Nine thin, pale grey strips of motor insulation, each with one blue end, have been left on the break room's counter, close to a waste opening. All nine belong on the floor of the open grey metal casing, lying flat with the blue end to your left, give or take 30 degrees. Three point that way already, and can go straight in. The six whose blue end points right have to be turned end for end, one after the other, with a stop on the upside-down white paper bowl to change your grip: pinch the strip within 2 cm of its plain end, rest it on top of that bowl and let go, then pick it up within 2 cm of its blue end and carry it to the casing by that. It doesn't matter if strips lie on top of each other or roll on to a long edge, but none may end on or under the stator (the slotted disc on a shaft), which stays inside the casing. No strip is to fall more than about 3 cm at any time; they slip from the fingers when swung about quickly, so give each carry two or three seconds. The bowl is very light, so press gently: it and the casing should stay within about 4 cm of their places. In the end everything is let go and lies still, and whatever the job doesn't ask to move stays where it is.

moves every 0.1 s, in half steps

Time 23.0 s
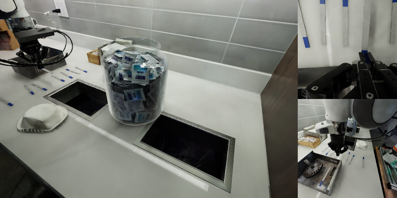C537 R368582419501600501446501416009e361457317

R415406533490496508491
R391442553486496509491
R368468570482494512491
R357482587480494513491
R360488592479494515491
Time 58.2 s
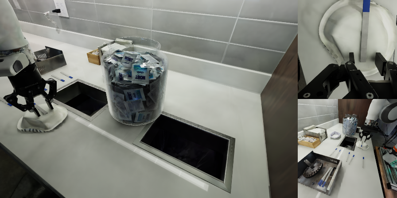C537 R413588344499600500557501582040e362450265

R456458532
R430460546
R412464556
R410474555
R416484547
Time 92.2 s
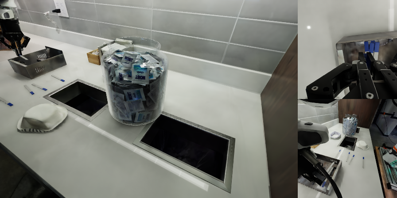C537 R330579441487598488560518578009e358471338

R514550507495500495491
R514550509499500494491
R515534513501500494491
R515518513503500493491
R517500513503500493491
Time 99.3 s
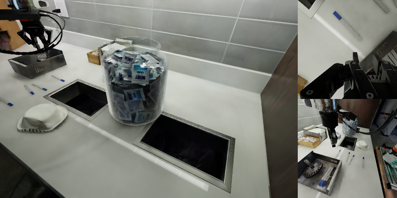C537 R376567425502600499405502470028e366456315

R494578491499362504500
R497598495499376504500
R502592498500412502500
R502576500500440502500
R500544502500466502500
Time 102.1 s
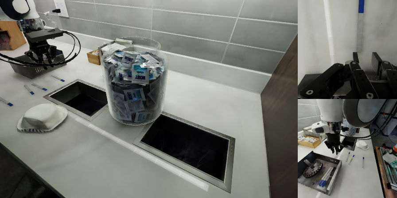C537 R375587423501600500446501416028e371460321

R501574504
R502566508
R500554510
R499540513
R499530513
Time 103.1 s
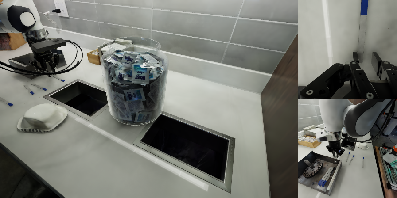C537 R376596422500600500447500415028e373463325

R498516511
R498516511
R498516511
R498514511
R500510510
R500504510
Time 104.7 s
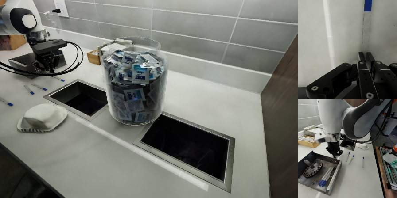C537 R375598424500600501446501416009e373464327

R501492494498500500491
R501476494498500500491
R501460494
R500428492498506500491
R499400488496512501491
R496384482497536503491
R491378479497556503491
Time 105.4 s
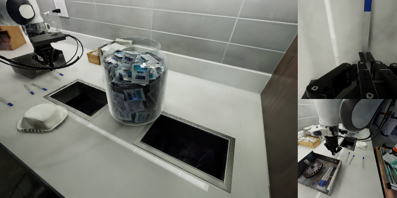C537 R377588427501600501437502422009e371462324

R489400476497582503491
R486424474497602503491
R486452474497616503491
R489470476497622505491
R491478475497626505491
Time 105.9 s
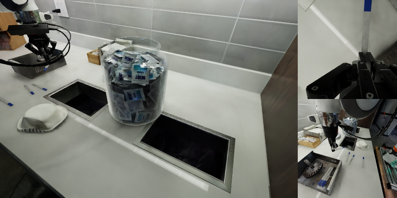C537 R376579427502600501403502478009e368459320

R491480475497628505491
R492480473497628505491
R490478472497628505491
R495478448497628505491
R498476425497628505491
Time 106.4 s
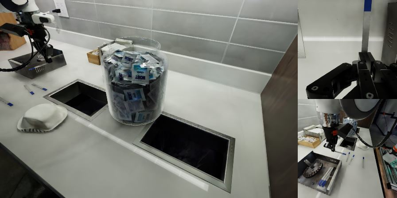C537 R377580426501600501417501556009e366458318

R506476376497628505491
R513476333499628504491
R517476296500630502491
R520476273502630502491
R521478260504628501491
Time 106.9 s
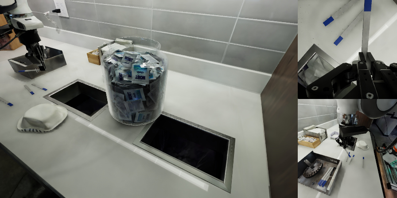C537 R382579401500600497485503599009e361452302

R524480253506628501491
R532482264506616499491
R539484276508604498491
R556488306508576498491
R569492329506554499491
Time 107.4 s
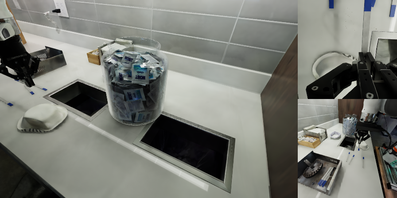C537 R392577365500600498548502588009e351449275

R581498357506532501491
R590506376504518501491
R584526396502506502491
R573544412
R547552436
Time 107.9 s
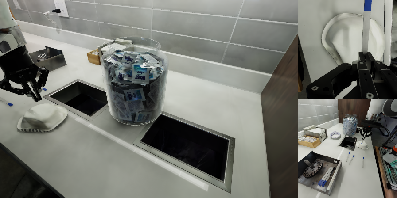C537 R410579347500600500559500581009e347450267

R527558455
R508550472
R500540480
R498528482
R496520482
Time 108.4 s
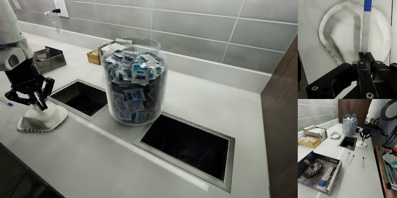C537 R412585345500600500559500581009e350449272

R496514482
R496510482
R496508482
R496508482
R497508484
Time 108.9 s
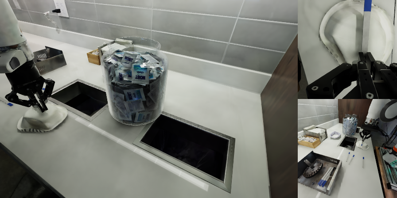C537 R412586344500600500558500582009e351449272

R495504489
R497500495
R496498499
R496496501
R497494503
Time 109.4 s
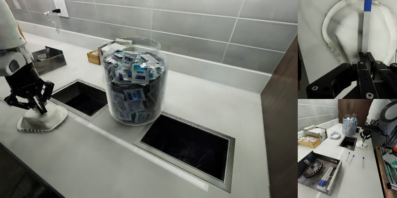C537 R412587342500600500557500582009e350449272

R498494502
R498496500
hold
hold
hold
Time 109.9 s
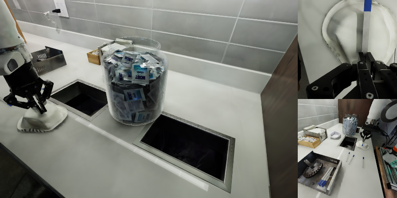C537 R412586342500600500557500582009e349450272

hold
hold
hold
R498508500
R500516500
R500516500
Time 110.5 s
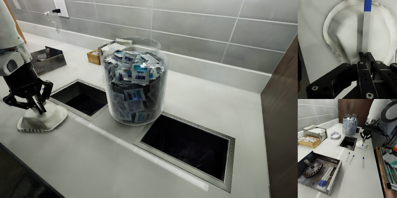C537 R411587342500600500557500582009e349449272

R502514502
R503512505500500500532
R505510505500500500532
R503510505498500500531
R503508503498500500522
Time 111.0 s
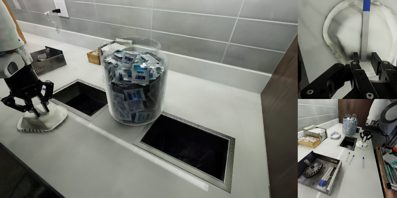C537 R411588342500600500557500582031e350449273

R499494506498500500513
R498482509500500500505
R480466523
R460454533
R432454546
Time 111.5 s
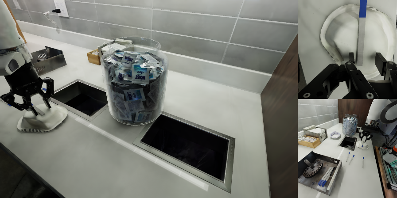C537 R409587346500600501556499583040e350449273

R412456554
R409466551
R416474545
R439478528
R458482515496504501500
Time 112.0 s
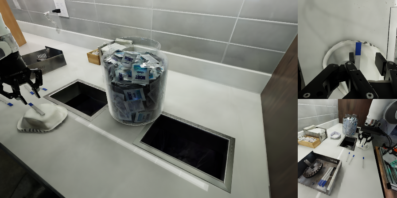C537 R396584355501600501555498583040e347450271

R476482503496506501500
R485482499497506503500
R489482496497504503500
R489482496
R489482496
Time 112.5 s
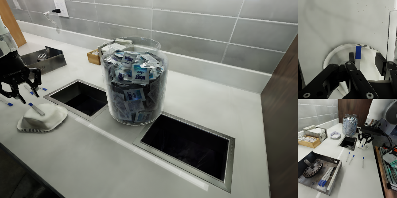C537 R395584356501600501556499583040e347450271

R489482496
R491484498
R493488497
R497492497
R499498496
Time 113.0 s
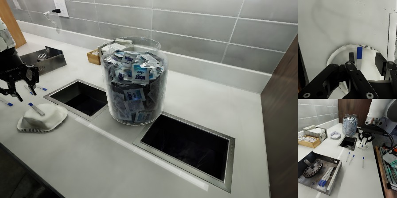C537 R393582356500600500557500582040e346450269

hold
R502504498
R502504498
R502504498
R500504498
R500504498
R500504498
R502504498
R502504498
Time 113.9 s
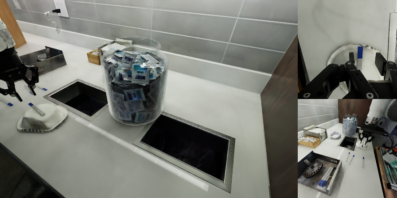C537 R393582355499600500557500582040e346450269

hold
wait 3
R500504500
R500508498
R497524497
R498538498
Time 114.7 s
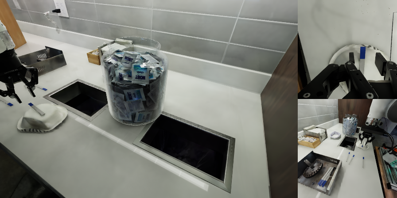C537 R393583354499600499557501582040e346450269

R498542500
R499542504
R501532506
R502524510
R502514510
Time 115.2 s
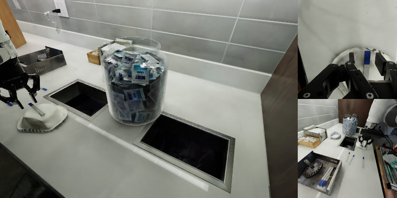C537 R393589353499600499557502582040e349449273

R502510510
R502506510
R502504510
R502502510
R502502510
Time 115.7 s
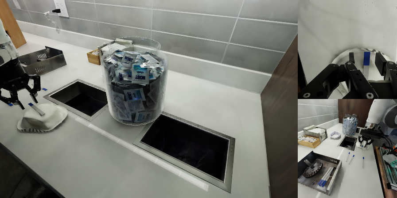C537 R393589354499600499557501582040e349449274

R501504506502498498460
R501504504502498498460
R500502502500500498462
R500502500500500500472
R502498498500502500481
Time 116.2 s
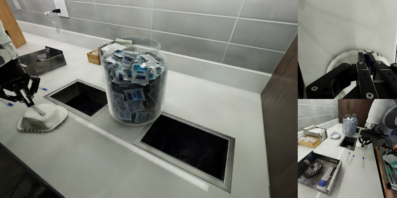C537 R392590355500600500556500583010e350449275

R502496498500502500490
R502476500500502500491
R502458500500502500491
R494428510500500500491
R486402519
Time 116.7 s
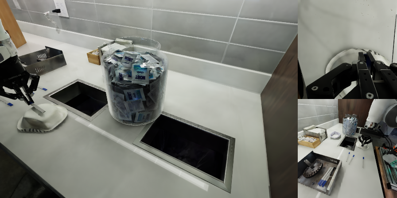C537 R393586356500600500556500583009e348449273

R465396547
R444402572498498502491
R421428597
R407454617495498505491
R399476629493498508491
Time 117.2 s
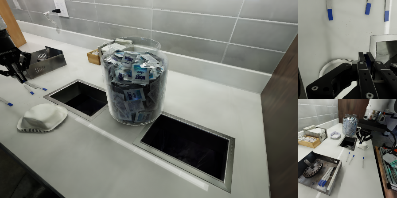C537 R384573371504600502554496584009e346450272

R397492639492498510491
R396500643490498512491
R401502647490498512491
R403502648490498512491
R407500647490498508491
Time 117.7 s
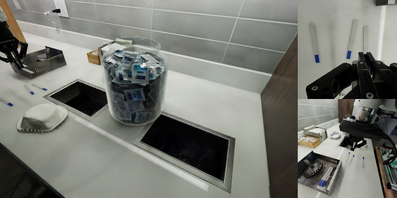C537 R365572396501600502552497586009e352450291

R410500649489498506491
R412498648489498506491
R412498648489496506491
R414498650489496506491
R414498650489498505491
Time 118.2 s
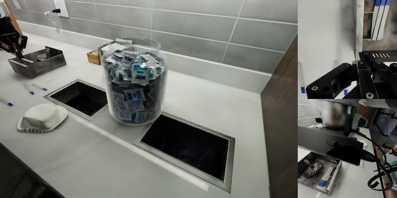C537 R348573422499600501549499587009e360456313

R416498647489498505491
R427498633490498502491
R438496618490498502491
R460502587490500500491
R477508562492500500491
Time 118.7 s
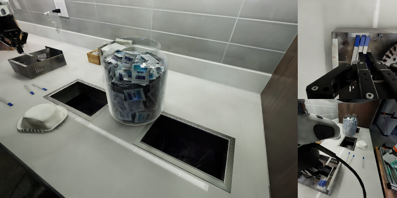C537 R334575442497600499547502588009e362467333

R494528536494500499491
R502544520493500497491
R506554509495502497491
R506560509
R505544511
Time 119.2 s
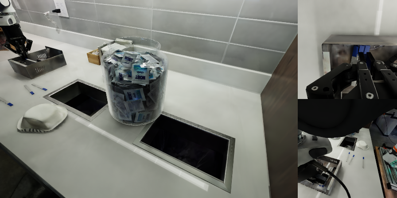C537 R333586445497600496547505588009e363473339

R505530511
R506510509
R506494509
R506486509
R506484509
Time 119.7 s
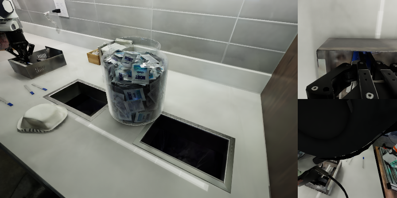C537 R333590445496600496548505588009e363475341

R506484509
R508484508
R506484507
R505488503
R504490499
R503494495
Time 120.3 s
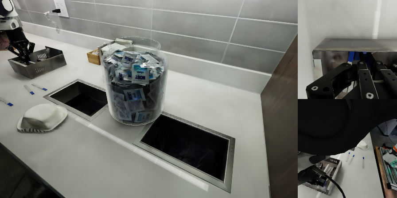C537 R333589447497600497548504588009e362475342

R503494493
R502496491
R502498491
R502500491
R501500494
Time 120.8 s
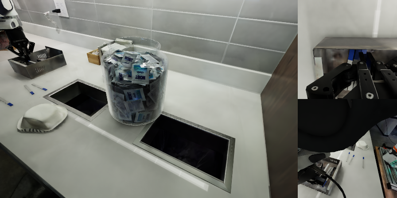C537 R334588446498600497548504588009e362475341

R499500496
R499500496
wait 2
R500504498
R500506498
R500514498
R500524498
R498532498
R496538501
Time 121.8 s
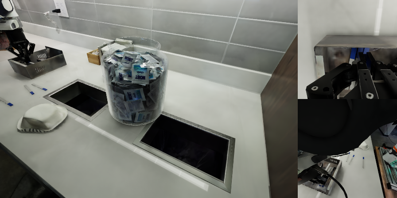C537 R334589445499600495548505588009e362475341

R495540505
R494540511
R493534516
R494528518
R494522518
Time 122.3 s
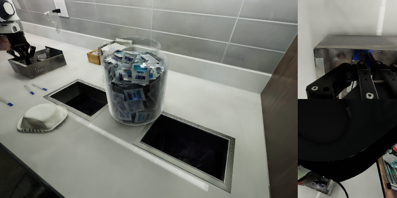C537 R334593444499600494548506588009e362476342

R494518518505500503491
R495516515
R498512511
R500506508502500500514
R501500506502500500509
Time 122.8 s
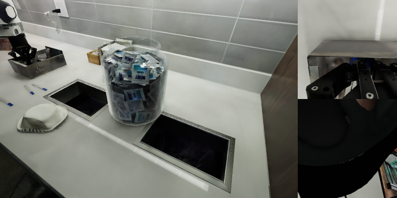C537 R333595445498600496548505588013e362477343

R501496506502500500509
R501494504
R500472502
R500450500
R500402498
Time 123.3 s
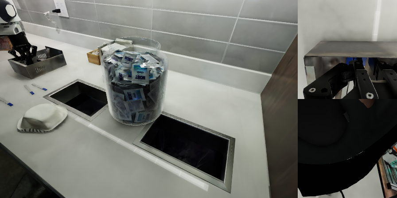C537 R334594447497600498548503588018e362477343

R500360490
R498338480494498499500
R494334473492498502500
R501374459493498504500
R509418447493496504500
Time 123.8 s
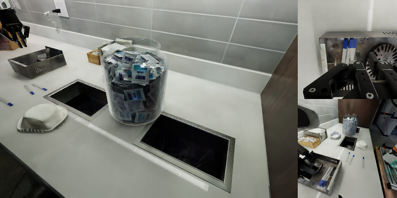C537 R335567449500600500549500587018e360469335

R531462417493494504500
R551488388493494504500
R574498353495478503506
R588496331498462502506
R592492320500432502500
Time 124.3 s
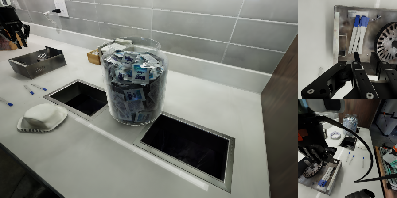C537 R346565434500600497539503592024e361461323

R568492350502438502500
R562492353502422502500
R540496385502438502500
R541500389502420502500
R532502411503432503500
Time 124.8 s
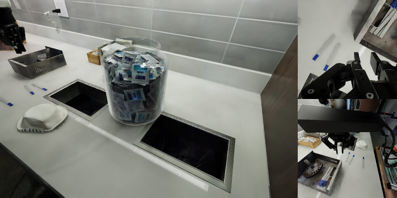C537 R357564416501600498495502600024e358452306

R539502406503414503500
R533502419503428503500
R531502426501404504500
R524500433500390502500
R515500448501406504500
